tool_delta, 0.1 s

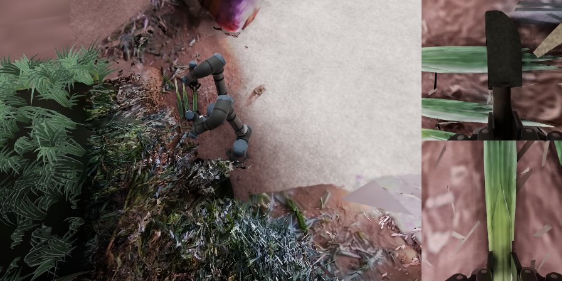R -168 1963 1392, 1 94 -34, -100 0 -3, 23. L -218 1932 1088, -11 86 50, -4 50 -87, 22. Camera 1993, 0 92 39, 100 0 0

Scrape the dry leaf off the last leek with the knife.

R500500500500500500477 L501531487500500500478
